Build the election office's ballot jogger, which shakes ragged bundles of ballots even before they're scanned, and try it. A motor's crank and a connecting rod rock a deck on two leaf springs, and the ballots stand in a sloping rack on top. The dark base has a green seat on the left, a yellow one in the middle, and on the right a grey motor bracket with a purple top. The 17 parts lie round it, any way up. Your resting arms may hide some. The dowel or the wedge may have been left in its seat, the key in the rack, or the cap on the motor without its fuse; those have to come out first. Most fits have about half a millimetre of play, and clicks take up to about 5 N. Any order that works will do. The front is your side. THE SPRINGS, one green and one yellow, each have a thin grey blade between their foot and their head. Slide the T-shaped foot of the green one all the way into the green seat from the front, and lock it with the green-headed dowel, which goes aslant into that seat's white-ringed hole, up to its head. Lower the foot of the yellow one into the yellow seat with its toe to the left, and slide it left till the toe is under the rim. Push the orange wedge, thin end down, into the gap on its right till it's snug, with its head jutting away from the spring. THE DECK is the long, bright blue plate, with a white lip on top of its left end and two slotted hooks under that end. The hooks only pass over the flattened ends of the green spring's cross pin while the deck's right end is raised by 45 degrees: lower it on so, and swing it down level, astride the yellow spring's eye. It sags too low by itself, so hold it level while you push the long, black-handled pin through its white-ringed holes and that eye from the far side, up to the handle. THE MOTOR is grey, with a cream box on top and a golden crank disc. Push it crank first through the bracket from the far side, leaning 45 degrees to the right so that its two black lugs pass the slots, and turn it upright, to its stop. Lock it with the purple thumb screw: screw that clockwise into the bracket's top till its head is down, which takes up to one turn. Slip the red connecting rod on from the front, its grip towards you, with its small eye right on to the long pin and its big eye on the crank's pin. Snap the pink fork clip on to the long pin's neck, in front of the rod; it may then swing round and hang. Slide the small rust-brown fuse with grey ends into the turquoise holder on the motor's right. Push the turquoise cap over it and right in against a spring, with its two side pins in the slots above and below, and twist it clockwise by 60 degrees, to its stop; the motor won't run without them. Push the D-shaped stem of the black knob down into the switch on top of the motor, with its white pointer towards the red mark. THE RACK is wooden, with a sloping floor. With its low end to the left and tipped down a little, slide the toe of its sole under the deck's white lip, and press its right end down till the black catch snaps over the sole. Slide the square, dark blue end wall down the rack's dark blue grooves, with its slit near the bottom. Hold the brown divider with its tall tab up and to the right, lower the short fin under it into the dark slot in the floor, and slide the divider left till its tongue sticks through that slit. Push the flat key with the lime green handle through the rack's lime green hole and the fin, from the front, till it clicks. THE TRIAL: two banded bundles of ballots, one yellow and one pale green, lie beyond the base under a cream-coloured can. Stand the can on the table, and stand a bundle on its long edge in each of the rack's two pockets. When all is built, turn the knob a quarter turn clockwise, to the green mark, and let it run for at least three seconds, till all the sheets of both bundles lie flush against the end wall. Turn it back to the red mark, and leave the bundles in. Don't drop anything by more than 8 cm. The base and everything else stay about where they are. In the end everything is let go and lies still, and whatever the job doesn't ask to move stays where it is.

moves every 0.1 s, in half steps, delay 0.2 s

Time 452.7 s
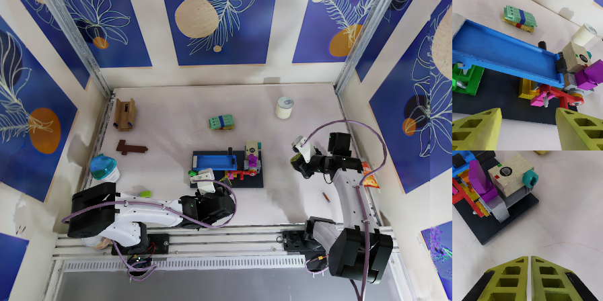C560 R554703354447570548567499574000 L486708340519547586591458502049

L440478518477500534500
L432472521475498534500
L432470523473498534500
L430470522471500533500
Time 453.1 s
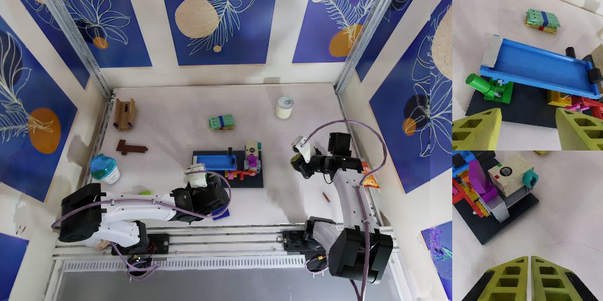C560 R554703354447570548567499574000 L476707343508556583596473509049

L426472520468502531500
L429472519467502528500
L431466520466502526500
L433466519463504522500
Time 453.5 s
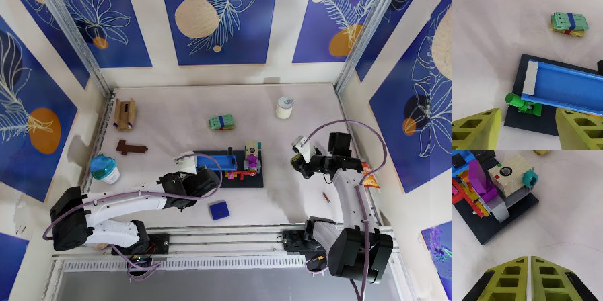C560 R554703354447570548567499574000 L463702348495565576598487517049

L431468518462504520500
L431466518462504515500
L433466519464506511500
L437464521463506509500
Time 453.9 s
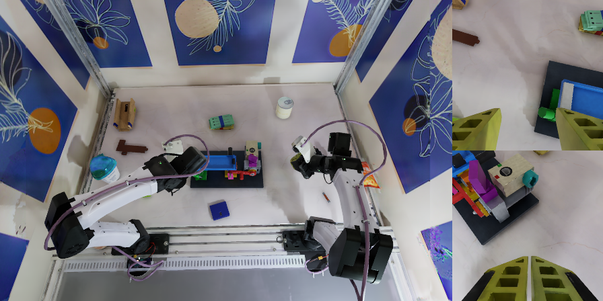C560 R554703354447570548567499574000 L451696353484574565597500524049

L437472525463506507500
L438480528463506504500
L440492529462506502500
L439500531461504497500
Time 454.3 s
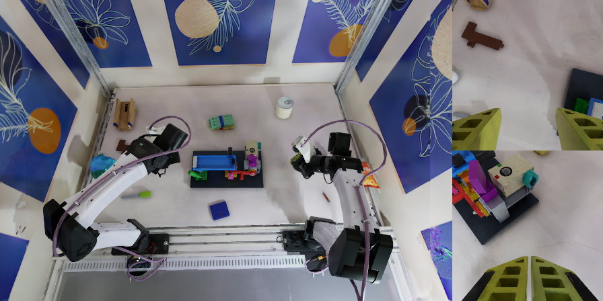C560 R554703354447570548567499574000 L438690358478582554596507529049

L441504532464504492500
L440508533467504491500
L466508524476508491500
L466508526476508486500
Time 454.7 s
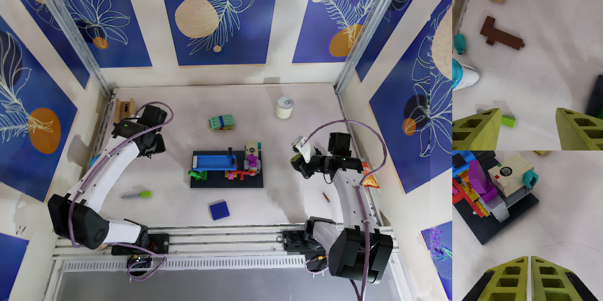C560 R554703354447570548567499574000 L424689363474589538593513533049

L456508528475504484500
L438508537473498483500
L457508526478502485500
L463512522478504481500
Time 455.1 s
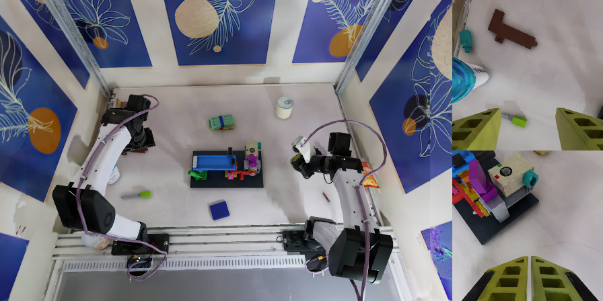C560 R554703354447570548567499574000 L414690367476593527593513535049

L456510523478502476500
L440510533477498474500
L429514537478494472500
L437516534479496470500
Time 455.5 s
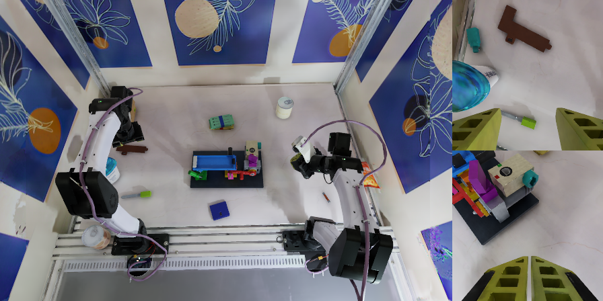C560 R554703354447570548567499574000 L404691371480596517591512539049

L442514534481496469500
L462512524486500473500
L463522527491500476500
L461530530495500478500
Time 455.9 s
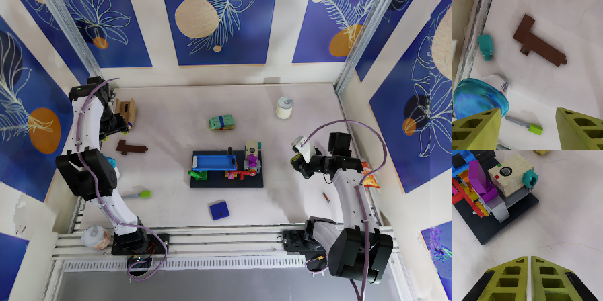C560 R554703354447570548567499574000 L390692378487599509589508545049

L450536545500496478500
L457534539501496480500
L471554533500498482500
L484568530501502485500
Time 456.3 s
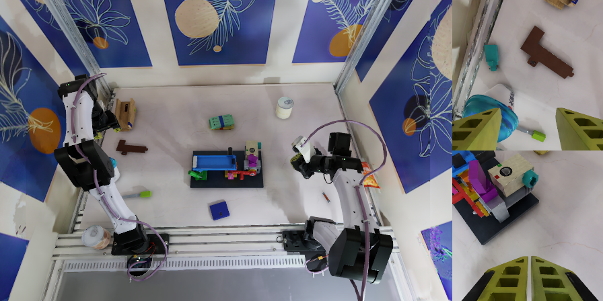C560 R554703354447570548567499574000 L381695382492599507587504549049

L482582533503502488500
L483602521498504486500
L480612508493504486500
L486594507495504487500
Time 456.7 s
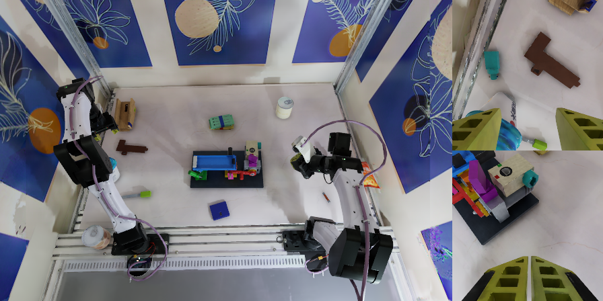C560 R554703354447570548567499574000 L378702384494600505586503550049

L479576497493504486500
L471564486493504486500
L459558478492504485500
L456560472491504482500
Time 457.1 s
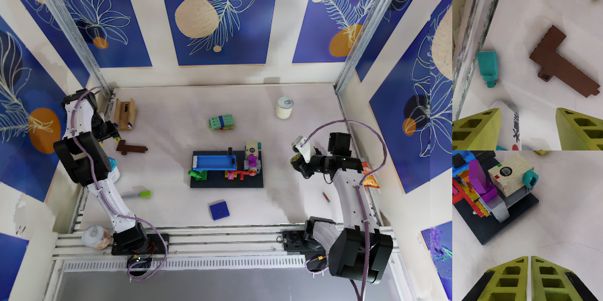C560 R554703354447570548567499574000 L375713382496600500587503550049

L460556477491504482500
L468552483493504483500
L485542490496504485500
L487536494496504485500
